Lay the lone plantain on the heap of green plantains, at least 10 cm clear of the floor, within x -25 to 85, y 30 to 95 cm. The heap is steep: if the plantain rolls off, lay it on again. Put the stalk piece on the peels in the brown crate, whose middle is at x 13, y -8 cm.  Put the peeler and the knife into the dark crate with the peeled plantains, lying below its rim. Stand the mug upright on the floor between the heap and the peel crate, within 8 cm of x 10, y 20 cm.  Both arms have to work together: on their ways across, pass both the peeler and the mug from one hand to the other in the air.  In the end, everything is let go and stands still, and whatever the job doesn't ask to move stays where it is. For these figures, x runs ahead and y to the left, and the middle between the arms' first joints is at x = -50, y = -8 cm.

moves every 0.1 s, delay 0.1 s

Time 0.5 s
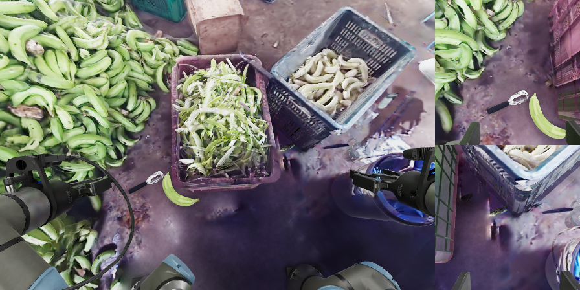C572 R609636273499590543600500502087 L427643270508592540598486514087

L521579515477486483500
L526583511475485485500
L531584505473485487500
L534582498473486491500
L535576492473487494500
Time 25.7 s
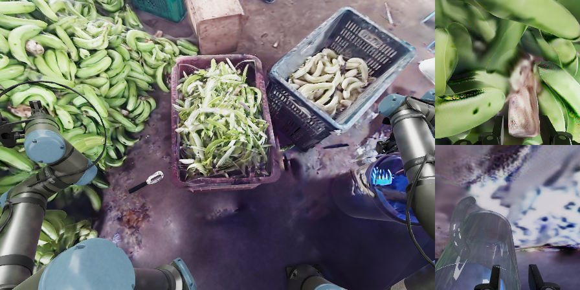C572 R697718303498590456600500496031 L351664330435551557508430571041

R501499500500500500469 L499498500501499500460
R500499500500500500485 L500499500500500500467
R500499500500500500493 L499499500500500500467
R500500500500500500493 L500499500500500500467
R500496501500500500493 L501497499
R500493502 L504494497
R500484504 L509488492
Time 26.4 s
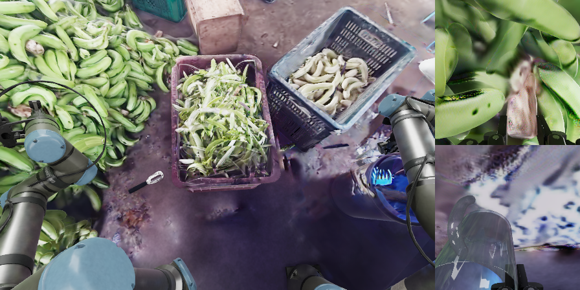C572 R697717303499590456600500496006 L351664330435550557507429570033

R500477505 L513484489
R499467507 L518478485
R499463508 L520475483
R495457510 L523471482499503501490
R492455509500501500493 L523470483498505501490
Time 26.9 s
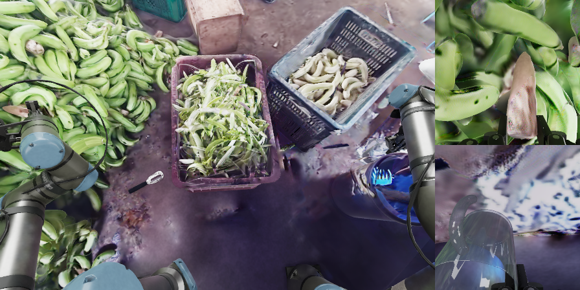C572 R697705306499590456600500496006 L358655324435550557507429570033

R485450509500502500493 L524468485497509502490
R481447508500503500493 L524467485497511502490
R476443509500504500494 L524465486496515503490
R474442509500504500494 L525464486495516503490
R472442506501504500494 L525464486495517503490
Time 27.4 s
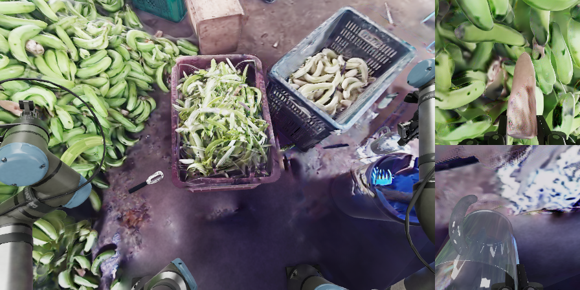C572 R688678310496589455600500491006 L370638317445552566524434572033

R470443503501504500494 L525464487495517503490
R467446496500505500494 L525463487496517503490
R464449492500505500494 L525463487495517504490
R461452485500505500494 L525463487495517503490
R459453481501506500494 L524463487495517503490
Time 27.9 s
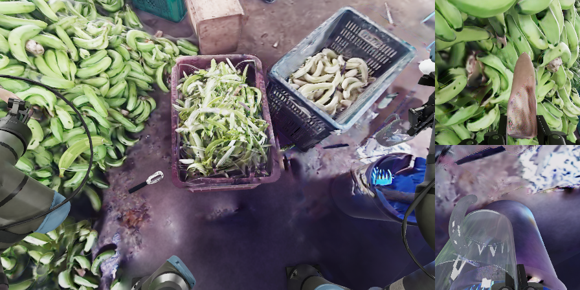C572 R674656309494590456599500485006 L380624312460555574544441568033

R458455478500506500494 L525463487496517503490
R458455477500506500494 L525463487496517504490
R458456478500506500494 L525463487495517504490
R458456478500506500494 L524464487495517503490
R463462481500505500494 L522468488496515503490
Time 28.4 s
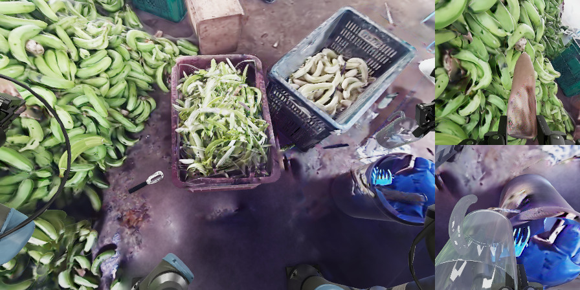C572 R655636299490590457597500476006 L392607306479559577564449557033

R469467483500504500494 L518473490497512502490
R479477489501503500494 L513481493498508502490
R485484492 L509487495498506501490
R493493497 L504494498499503501490
R497496498 L502497499
